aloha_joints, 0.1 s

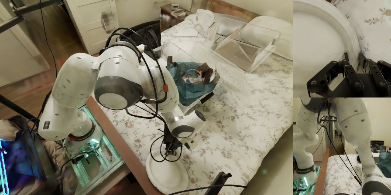R joints -37 39 -5 -118 -19 133 25, 312 -357 26, -46 2 -89, 69 64 -34, 31. Camera 88 -426 901, 36 43 -83, 77 -64 0
[-0.644, 0.673, -0.092, -2.060, -0.332, 2.325, 0.441, 0.35]

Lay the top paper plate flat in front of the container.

[-0.643, 0.644, -0.081, -2.042, -0.316, 2.272, 0.419, 0.00]
